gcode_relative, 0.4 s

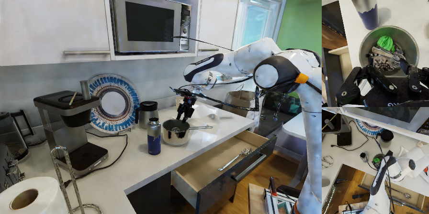R 578 -282 134, 23 42 -88, 73 -67 -13, 69. Camera 288 537 551, 43 -83 -36, -89 -46 0

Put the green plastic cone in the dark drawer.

G91 G1 X10.7 Y8.5 Z-3.0 A0.5 B1.0 C-1.5 S68.9
